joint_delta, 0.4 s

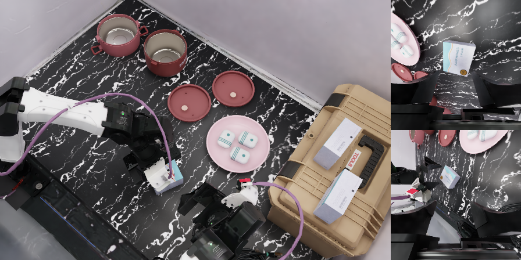R joints -8 55 48 -48 -43 5, 218 -214 180, 50 61 -61, 24 -78 -58, 92. L joints -52 108 86 -46 10 59, 265 -23 93, 10 -40 -91, -92 32 -24, 92. Camera -17 -356 1131, 37 27 -89, 63 -77 3

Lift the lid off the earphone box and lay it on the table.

R492498512498501489501 L483552572432515551500
